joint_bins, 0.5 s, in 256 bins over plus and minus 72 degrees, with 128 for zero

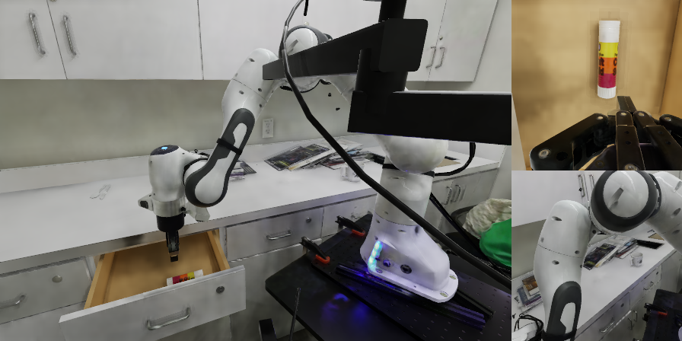R joints 18 45 26 -110 -38 149 -2, 443 438 -36, 5 2 -100, -95 32 -4, 1. Camera -173 636 466, 71 -61 -34, -65 -76 0

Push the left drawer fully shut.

174 123 113 125 100 118 185 0
